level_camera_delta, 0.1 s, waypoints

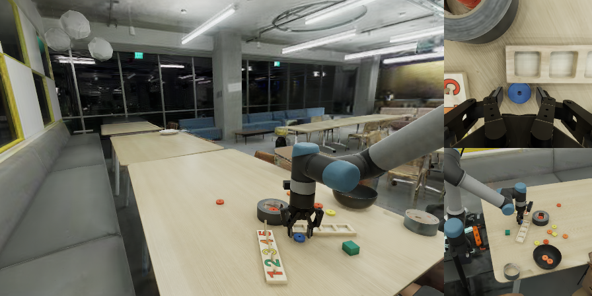R 246 452 634, 0 100 0, 100 0 -7, 50. Camera 477, -1 24 97, 100 3 0

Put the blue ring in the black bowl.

R499503499499500500499
